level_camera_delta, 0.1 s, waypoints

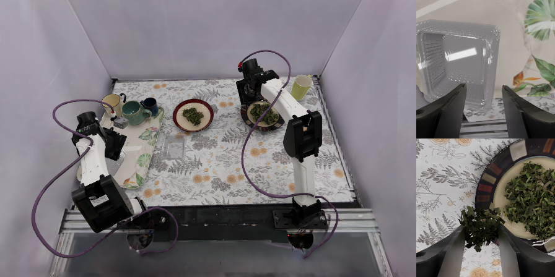R 155 807 671, -12 85 51, 97 -2 25, 35. L -401 813 417, -3 92 39, 94 17 -31, 40. Camera 944, -2 86 51, 100 2 0

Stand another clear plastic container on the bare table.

R496481502504501503496 L505500508505508497501
